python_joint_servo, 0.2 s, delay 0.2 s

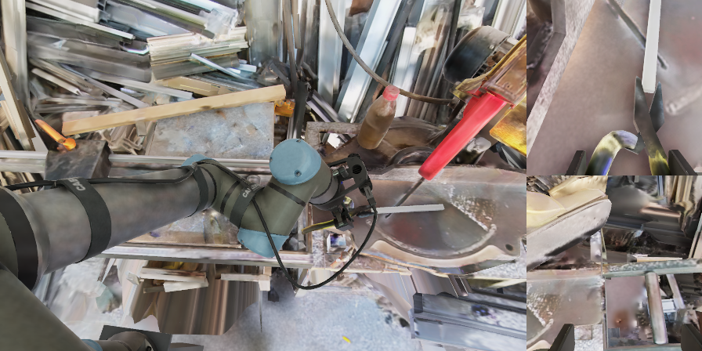R joints -130 -83 -93 -73 109 -37, 373 -687 422, 48 1 -88, 0 -100 -1, 88. L joints -117 -105 -123 -21 71 40, 395 -144 102, 16 -47 -87, -95 -32 0, 70. Camera 91 3 763, 49 8 -87, 11 -99 -2
right.servo_j([-2.271, -1.456, -1.624, -1.272, 1.895, -0.646])
right.gripper.move(0.088)
left.servo_j([-2.045, -1.824, -2.146, -0.359, 1.247, 0.695])
left.gripper.move(0.070)

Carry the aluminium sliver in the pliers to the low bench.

left.servo_j([-2.027, -1.762, -2.149, -0.422, 1.240, 0.712])
left.gripper.move(0.030)
